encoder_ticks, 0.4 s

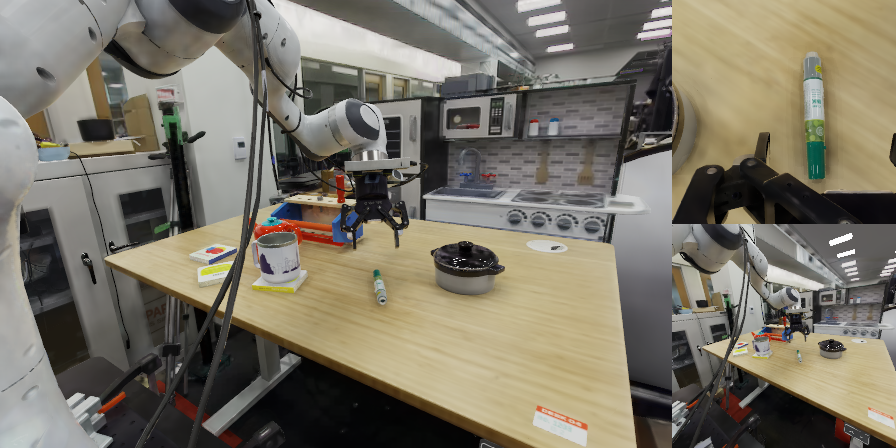R joints 14 49 -20 -78 -4 98 -35, 597 -88 78, -48 -30 -82, -53 85 0, 88. Camera -20 -415 348, 79 55 -29, 55 -83 -6
2203,2602,1822,1156,1999,3158,1648,88

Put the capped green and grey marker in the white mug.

2204,2615,1822,1168,1999,3158,1647,88
